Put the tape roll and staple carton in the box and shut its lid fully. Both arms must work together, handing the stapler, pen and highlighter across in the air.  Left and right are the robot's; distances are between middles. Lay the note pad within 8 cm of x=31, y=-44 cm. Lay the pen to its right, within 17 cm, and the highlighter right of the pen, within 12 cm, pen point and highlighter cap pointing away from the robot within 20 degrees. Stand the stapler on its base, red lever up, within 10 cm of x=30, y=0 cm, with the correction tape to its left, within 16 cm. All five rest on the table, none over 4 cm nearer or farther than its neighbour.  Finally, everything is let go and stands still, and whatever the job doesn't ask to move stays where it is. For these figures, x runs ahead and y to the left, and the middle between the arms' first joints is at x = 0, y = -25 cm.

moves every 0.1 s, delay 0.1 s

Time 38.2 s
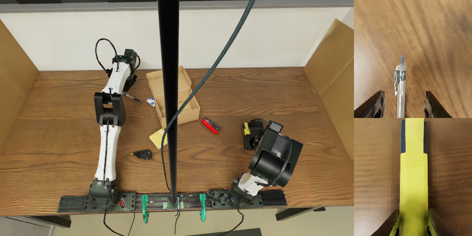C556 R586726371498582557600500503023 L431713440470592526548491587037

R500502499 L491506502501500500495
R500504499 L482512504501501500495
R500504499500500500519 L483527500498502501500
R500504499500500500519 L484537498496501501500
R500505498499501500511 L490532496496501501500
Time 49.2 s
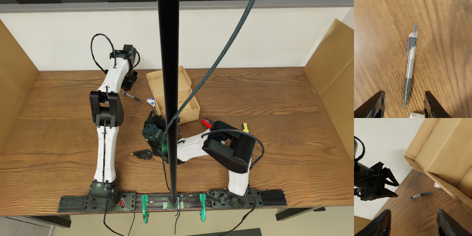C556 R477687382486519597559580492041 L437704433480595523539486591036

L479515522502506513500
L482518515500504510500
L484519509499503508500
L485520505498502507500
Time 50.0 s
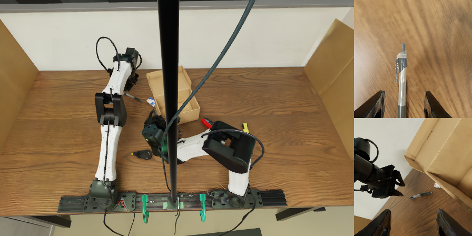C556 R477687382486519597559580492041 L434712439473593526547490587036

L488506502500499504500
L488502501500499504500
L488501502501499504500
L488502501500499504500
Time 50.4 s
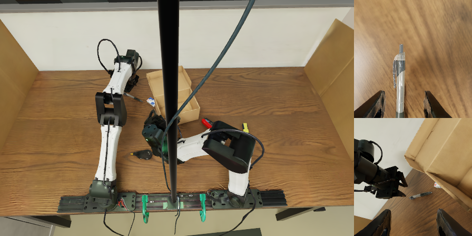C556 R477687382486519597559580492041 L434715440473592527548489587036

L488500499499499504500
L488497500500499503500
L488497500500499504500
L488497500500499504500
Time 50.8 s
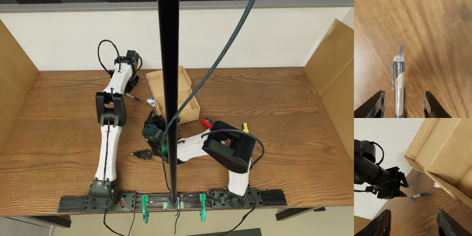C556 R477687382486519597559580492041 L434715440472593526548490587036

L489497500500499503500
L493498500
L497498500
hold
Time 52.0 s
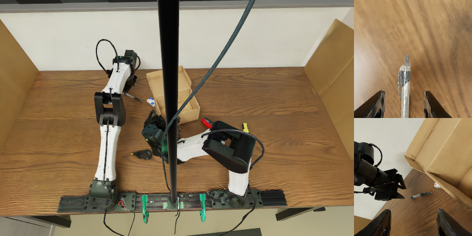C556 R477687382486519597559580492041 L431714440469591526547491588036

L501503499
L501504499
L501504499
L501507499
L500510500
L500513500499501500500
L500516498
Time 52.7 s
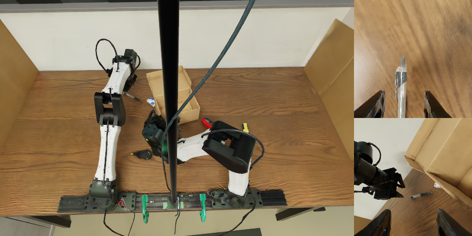C556 R477687382486519597559580492041 L431713441469591528547489588036

L499518495496501500500
L499517496496501500500
L499518497496501500500
L499520497496501499500
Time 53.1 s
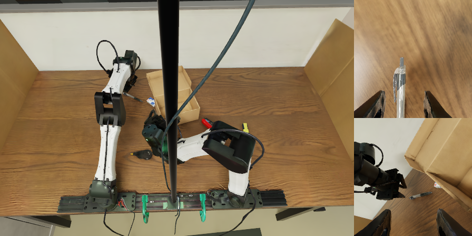C556 R477687382486519597559580492041 L431715441469591527548490587036

L498522498496501499500
L498523498496501499500
L498524498496501499500
L497524498497501499500
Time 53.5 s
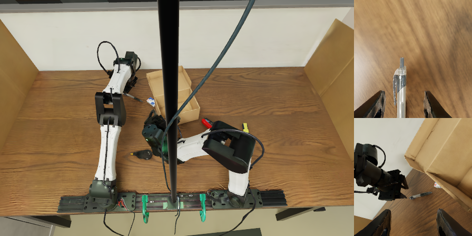C556 R477687382486519597559580492041 L431718441469591527549491587036

L497524498497501499500
L496525495496501499500
L496523495496501499500
L496524495495500499500
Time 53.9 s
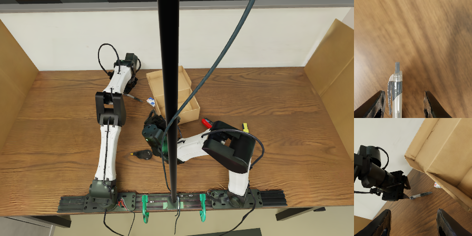C556 R477687382486519597559580492041 L430721442469591528549490586036

L497522495496500499500
L497524496496500499500
L497523497497500499500
L496525495496500499500
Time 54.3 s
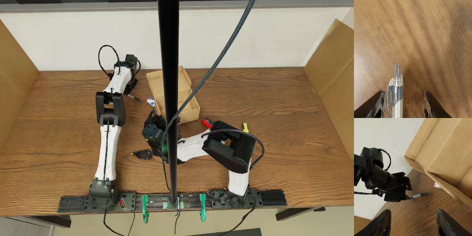C556 R477687382486519597559580492041 L430722443469591528549490586036

L496526494495500499500
L496526493495500499500
L497524494496500499500
L497522495496500499500
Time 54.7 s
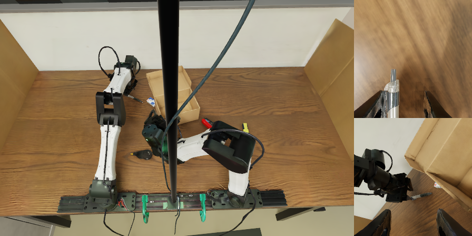C556 R477687382486519597559580492041 L429724444469591529549489586036

L500500500500500500500
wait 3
R494500507502501502500 L497500497499501499500
R488500514504502504500 L494500493498502498500
R484504517504502504500 L493499491497502498500
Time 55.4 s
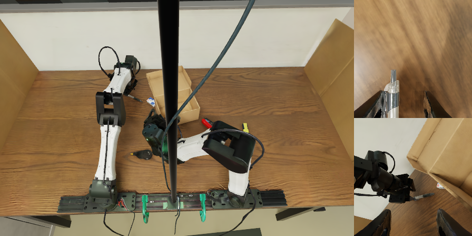C556 R476685383486517598556583494041 L429724444469591529550489586036

R485513516502502501500 L492499490497502498500
R487515515501501500500 L495496494498502498500
R488513515502500501500 L498495496
R492513514 L500494498
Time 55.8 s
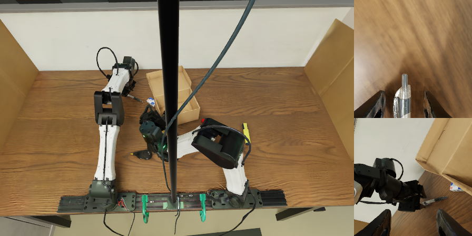C556 R471684388487510599549587497041 L427725442470592527551492585036

R494515512 L500495498500500499500
R496514509498500497500 L500497499
R496511506 L500499499
R496511504 L500501499
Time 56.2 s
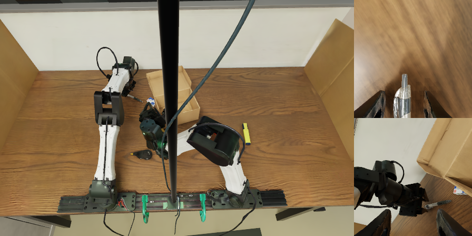C556 R471685391487510599549587498041 L427725442470592527552492585036

R496512503498500497500 L500503498
R496513502498500497500 L500503498500500499495
R496513502498500497500 L500504497500500499495
R497513502498499497500 L500504497500500499490
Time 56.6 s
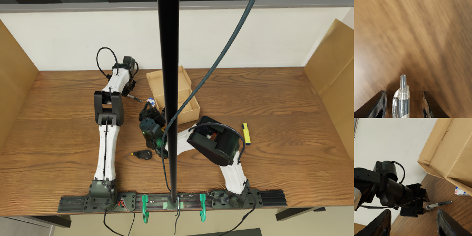C556 R471685391488510599549587497041 L427725442470591528551491585033

R498511501 L500504496499500499490
R499505501 L500504496499500499490
R499503500 L501504496499500498490
L501503497499500498490
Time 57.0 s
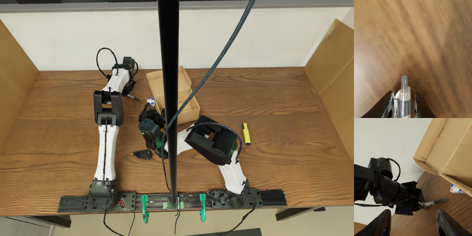C556 R470688392487512598551586497041 L427726442470591528551491585016

L502503498499500498492
L501503498499500499493
L501503499499500499495
L501488501501498499495
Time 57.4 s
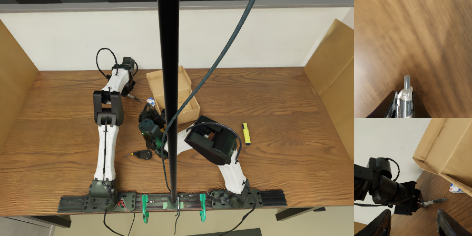C556 R470688392487512598551586497041 L427726442470591528551491585014

L501473504503497498505
L501472506504497498500
L503462505506494496500
L505456497505492493500
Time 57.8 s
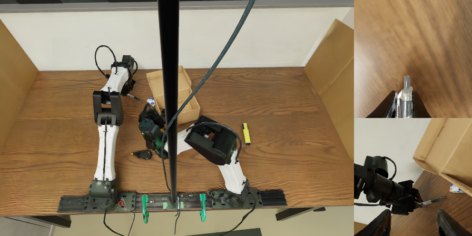C556 R470688392487512598551586497041 L428723440473593525551492586015

L506453496506491491500
L513453492507490490500
L518455485506489490500
L523464475502489489500
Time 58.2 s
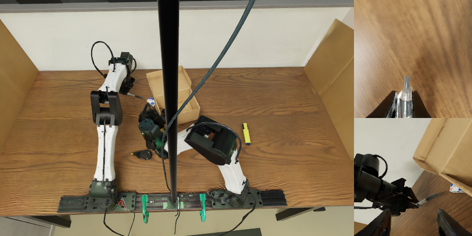C556 R470688392487512598551586497041 L431715435480596521544490589015

L519478480501491492500
L521483478500490492500
L522482473499489491500
L523477470499488489500
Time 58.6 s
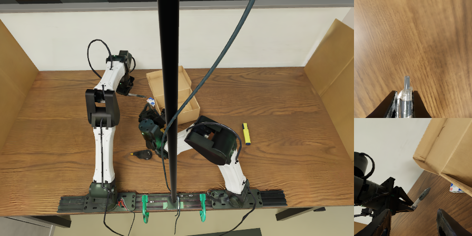C556 R470688392487512598551586497041 L436710425488598515533490594015

L523472470500487489500
L522474472500487490500
L522480472499487490500
L521485474499488491500
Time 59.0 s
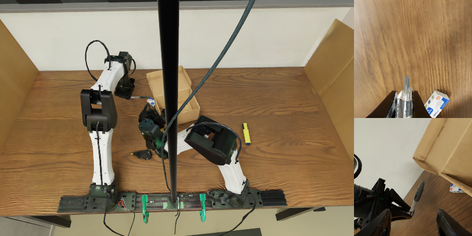C556 R470688392487512598551586497041 L441704416496599512522489597015

L520487476498488492500
L515488485500491495500
L513489489501492495500
L511490489501492495500
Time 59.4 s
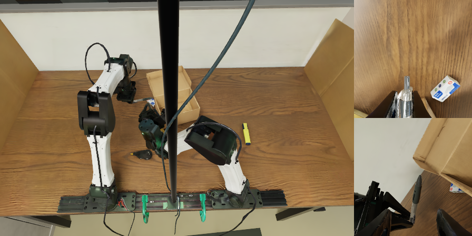C556 R470688392487512598551586497041 L445703408503600509511491599015

L510490488500492495500
L509489490501492496500
L508490493501493497500
L507491495501494498500
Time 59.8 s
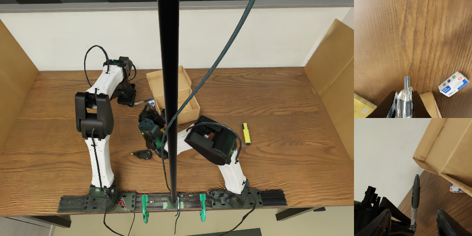C556 R470688392487512598551586497041 L447702403507600506504494600015

L507492496501495498500
L507492495501496498500
L507492495502497498500
L507492495502498499500
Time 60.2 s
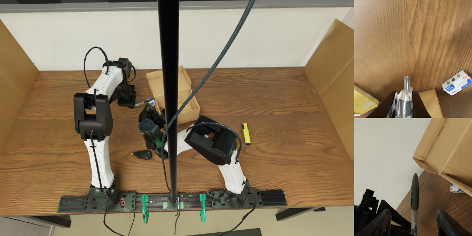C556 R470688392487512598551586497041 L448702401510599504499496600014

L506492498
L505492501
L505493502
L504493502
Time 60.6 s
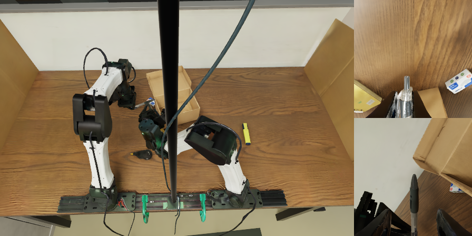C556 R470688392487512598551586497041 L448702399511599504498496600014

L504493503
L504492503
L503493503
L501495503
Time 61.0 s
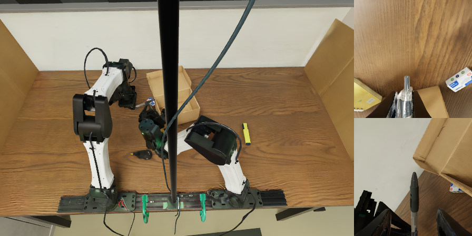C556 R470688392487512598551586497041 L449701399511599505498496600014

L500497503
L500498502
L500498502
L500498502
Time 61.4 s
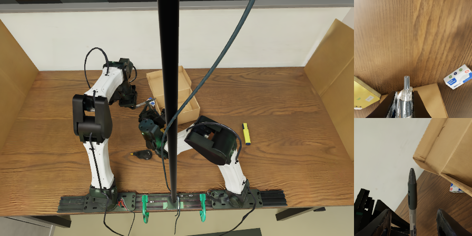C556 R470688392487512598551586497041 L450700399511599506497494600014

L499498502
L499498502
L499499502
L499499502
L499499502
L499499502
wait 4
R501500511500500500495
R501500520499499500495
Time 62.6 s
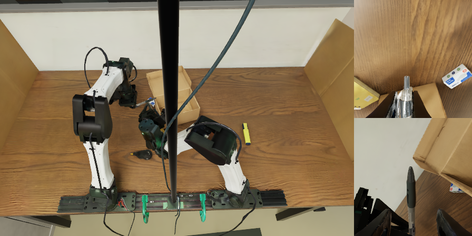C556 R470688392487512598551586497040 L450700400510599507497494600014

R501501519499499499493
R499502518499498499495
R496502515499497499500
R496503516
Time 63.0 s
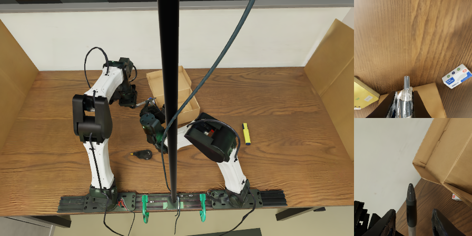C556 R471688398488512598550586496033 L450700400510599507497494600014

R497502513
R497502510
R497502509
R497502510500498499500
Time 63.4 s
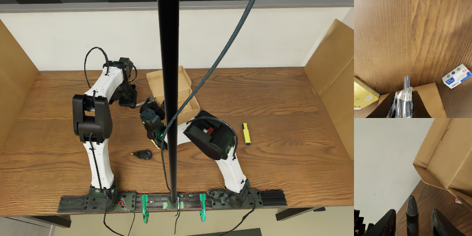C556 R470688402487513598550586496033 L450700400510599507497494600014

R498502510
R498503507
R498502505500499499495
R498501503500499499495
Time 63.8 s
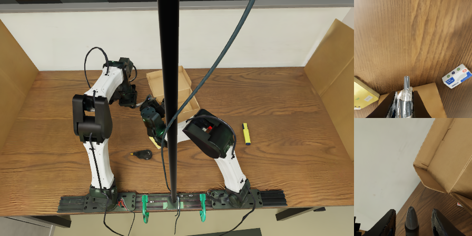C556 R470689405486513598550586496031 L450700400510599507497494600014

R499500502501499499490
R500499502501499500490
R500500502501499500490
R500500501500500499490
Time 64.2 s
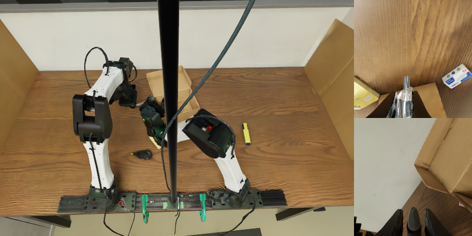C556 R469688405485512598550587497018 L450700400510599507497494600014

R500501501500500499491
R499501501500500499493
R499500500500500499494
R499500500500500499495
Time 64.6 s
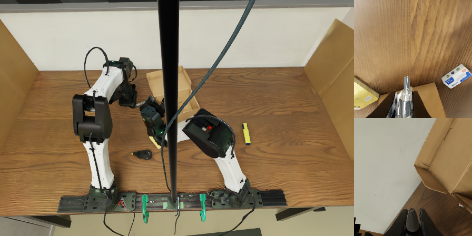C556 R469688405486512598550587496010 L449700400510599507497493600014

R499500500500500499495 L501500499499500499519
R499500500500500499505 L501500499499500499519
L501500500500500499511
hold
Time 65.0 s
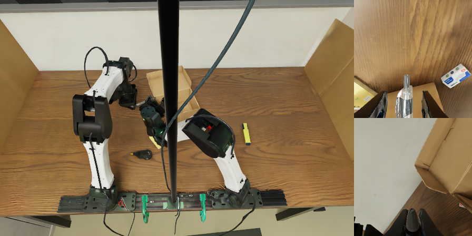C556 R469688406486512598551586497010 L449699400510599507497493600033

L498486501501501501500
L494471503502502503500
L494472505503502503500
R511497496497498499500 L494470504506505504540
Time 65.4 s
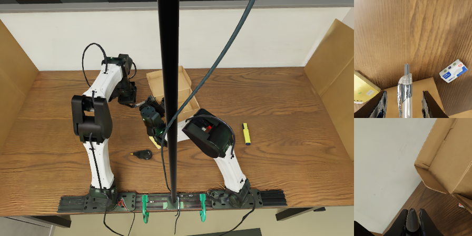C556 R469688406486512598551586497010 L450694400510599508498492600033

R521495492493496497500 L492468497506506505540
R521491492495496499500 L493471497506506504524
R528477492494495501500 L493473495510509506506
R534479490489492498500 L492477492512512507500
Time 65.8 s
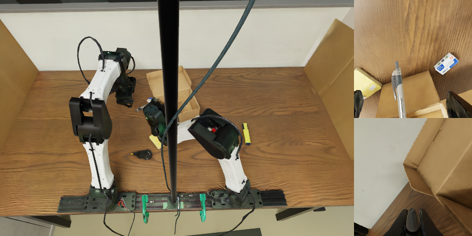C556 R474690404484521597557581492010 L449687400508599511503489599076

R533482491490492499500 L491485488510511508500
R532479492491491501500 L491488484509512509500
R533488488487489498500 L492489483509513510500
R530494488488490497500 L494489483508512509500
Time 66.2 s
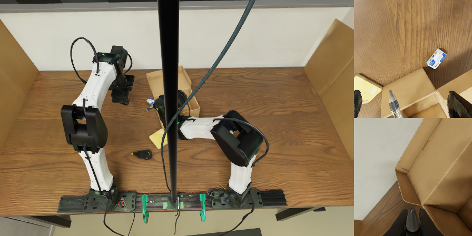C556 R487686403481538590565574483010 L446680398504597525514475596077

R529483491491489499500 L494487481510513509500
R529481491490487498500 L493489479511514509500
R526481493492489499500 L493493479509513509500
R525481493493488499500 L493495478509514510500
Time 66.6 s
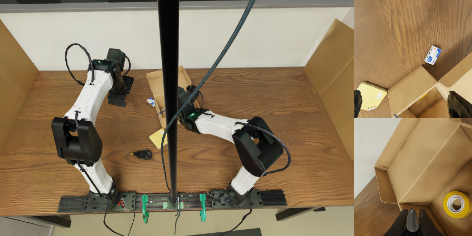C556 R500684401477552582570567477010 L445674393502593537527463589077

R526485492491486497500 L494498476510515510500
R525486493492488497500 L494501477508513510500
R524485494493487498500 L494502476508514510500
R526489492492486497500 L495506475509514511500
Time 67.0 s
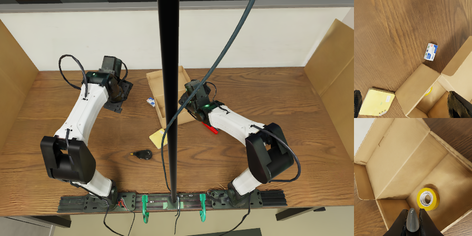C556 R510685399475565572576559473010 L445672389502588547539456581077

R524490493494487497500 L495509476507513510500
R522494495493487497500 L499513478508515509500
R523500494491486496500 L502519480510516508500
R520501497493488497500 L503522481507515507500
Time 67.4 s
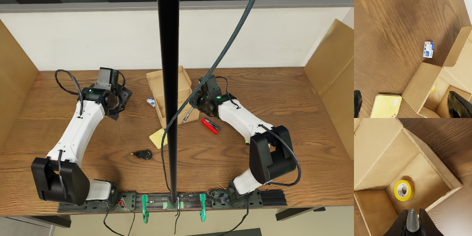C556 R521687397474577559582549472010 L444673383503581558551449569077

R521507497492488496500 L505525487506515508500
R525512494489487495500 L507527495507516509500
R524510496491488495500 L506529495505515508500
R525510498492487495500 L504532499504515509500
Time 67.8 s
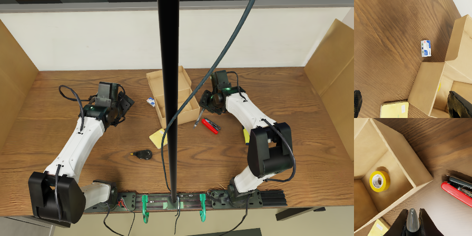C556 R531692395475586544588539472010 L445678381505574567563445555077

R527512497490486494500 L502533505505515509500
R525511497491488495500 L500533504504513509500
R526513498492488494500 L501533504503514509500
R528515498492488492500 L503532506504515509500
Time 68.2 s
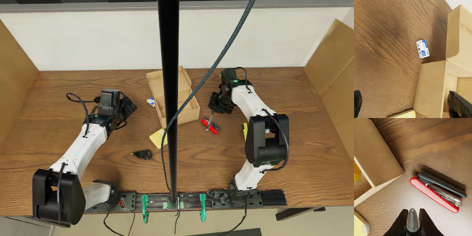C556 R541697393478593528593529476010 L447684385509567574573445541077

R528514499492489492500 L504529506504515509500
R530518497491489491500 L505532507505517510500
R532520497489489491500 L506532511507519511500
R534523496488489491500 L507535513507521512500
